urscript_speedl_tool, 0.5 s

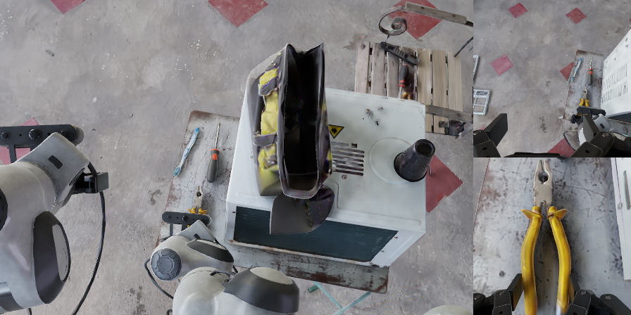R -120 1426 380, 10 91 40, 99 -5 -13, 58. L -288 852 339, 0 88 47, 100 -1 2, 88. Camera 1438, 0 91 41, 100 0 0

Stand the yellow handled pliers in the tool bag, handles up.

speedl(in_tool([0.000, 0.001, -0.001, 0.01, 0.00, 0.01]), a=5) # right
rq_move(204) # right
speedl(in_tool([0.000, 0.000, 0.000, 0.00, 0.00, 0.00]), a=5) # left
rq_move(0) # left
